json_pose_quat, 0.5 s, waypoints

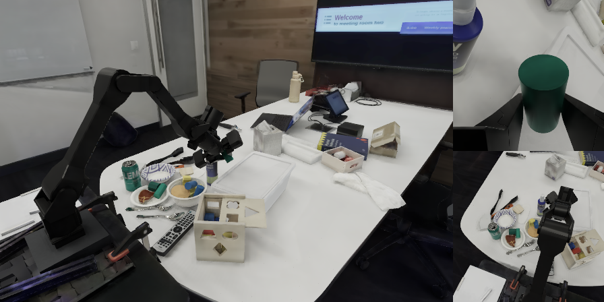R 551 17 178, 73 10 -67, 57 -63 53, 26. Camera -63 -586 617, 64 63 -44, 70 -72 -1
{"arm": {"position": [0.551, 0.017, 0.178], "rotation": [0.132, 0.818, 0.408, 0.383], "gripper": 0.026}}

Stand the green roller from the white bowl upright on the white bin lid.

{"arm": {"position": [0.622, -0.009, 0.189], "rotation": [-0.018, 0.868, 0.105, 0.485], "gripper": 0.012}}
